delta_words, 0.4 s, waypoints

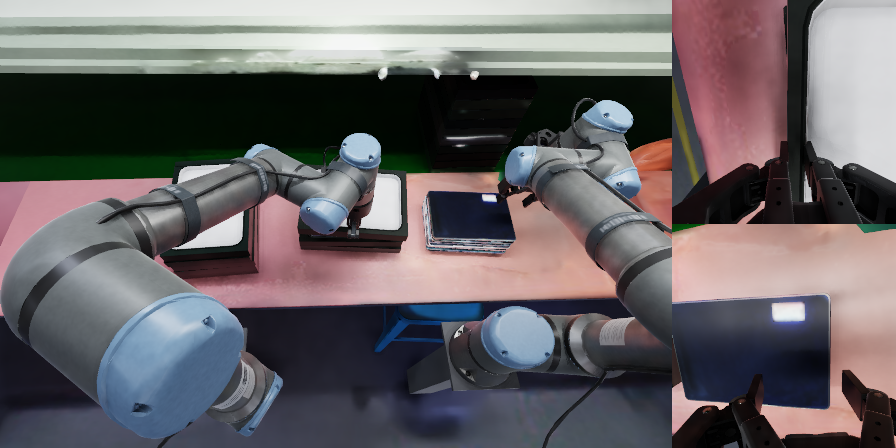R 478 790 509, -18 98 1, 98 18 -3, 71. L 56 814 435, 0 100 0, 7 0 100, 16. Camera 943, 1 87 48, 100 -2 0

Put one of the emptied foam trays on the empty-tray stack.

R left 18 away 1 close 1 L left 113 up 68 cw 18 close 15
